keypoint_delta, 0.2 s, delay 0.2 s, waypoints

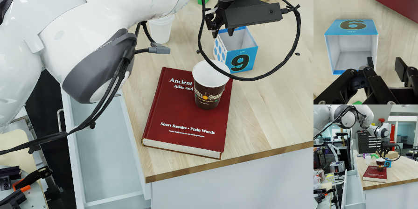R 175 737 840, -7 98 18, -97 -3 -23, 40. Camera 871, 0 78 63, 100 0 0

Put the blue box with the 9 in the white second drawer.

R502511505503499495512502496
